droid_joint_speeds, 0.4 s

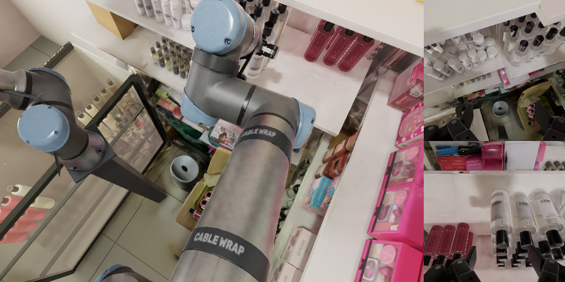R joints 115 -81 105 -158 -93 -177, 565 92 195, 65 24 -72, -35 94 0, 77. L joints 72 -126 113 -102 -82 -17, 371 365 302, 46 0 -89, 1 -100 1, 88. Camera 189 -182 645, 23 28 -93, 77 -64 0

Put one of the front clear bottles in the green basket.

[0.00, 0.15, -0.11, -0.03, 0.00, 0.00, 0.49, 0.00, 0.00, 0.00, 0.00, 0.00, 0.00, 0.00]
